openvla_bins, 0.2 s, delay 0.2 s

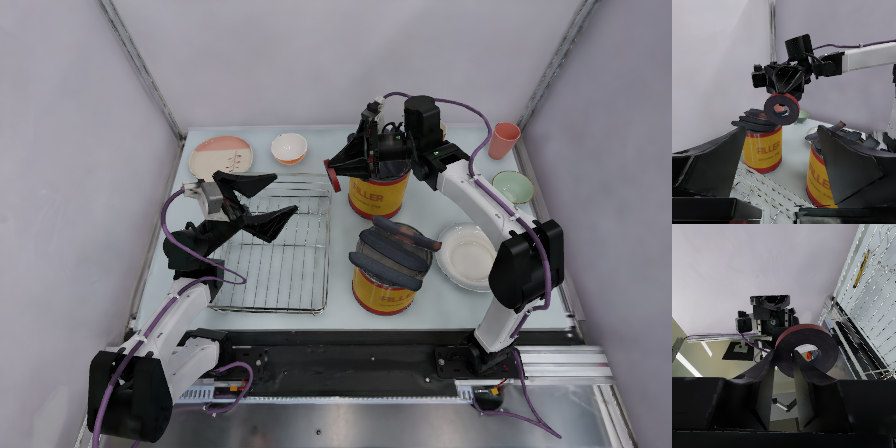R -1 -121 765, -99 4 15, 15 46 88, 21. L -111 -61 732, 78 -62 -13, 50 73 -47, 86. Camera 953, -2 -52 -86

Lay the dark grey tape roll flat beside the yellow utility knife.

120 131 124 123 122 125 18 128 128 128 127 127 127 255
